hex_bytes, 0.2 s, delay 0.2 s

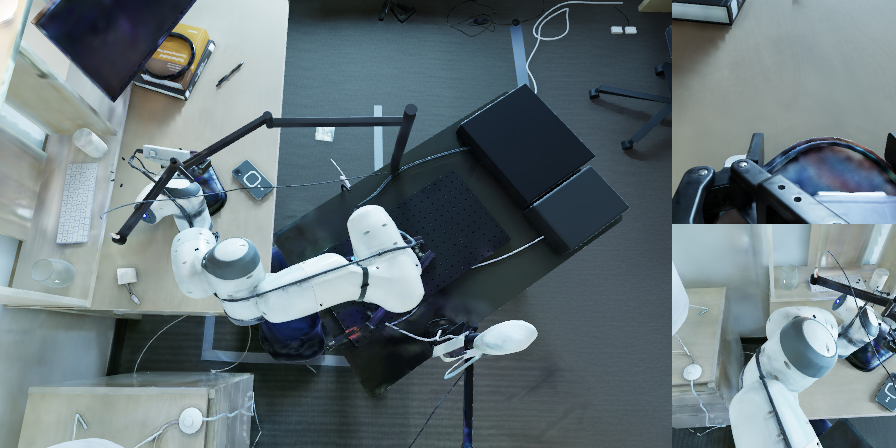R -478 1243 617, 12 55 82, 99 1 -16, 87. Camera 1291, 0 96 28, 100 0 0

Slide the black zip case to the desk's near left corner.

7597EA7068AF7FE790010
